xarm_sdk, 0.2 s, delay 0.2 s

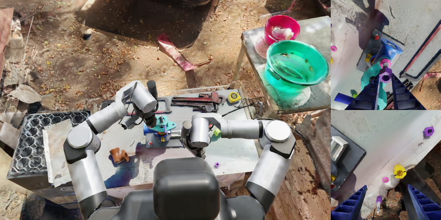R 290 -110 154, 0 -1 -100, -76 -65 0, 77. L 441 86 217, 1 1 -100, 87 49 1, 24. Camera 18 17 1204, 44 -1 -90, -6 -100 -2
right.set_servo_cartesian([289.7, -110.0, 153.6, 180.0, -0.4, -49.7])
right.set_gripper_position(632)
left.set_servo_cartesian([441.4, 85.5, 217.5, 179.5, -0.3, 119.2])
left.set_gripper_position(194)

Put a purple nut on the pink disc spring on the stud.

right.set_servo_cartesian([289.9, -110.1, 153.7, 180.0, -0.4, -49.8])
right.set_gripper_position(631)
left.set_servo_cartesian([439.0, 86.7, 214.0, 179.2, 0.4, 118.7])
left.set_gripper_position(84)
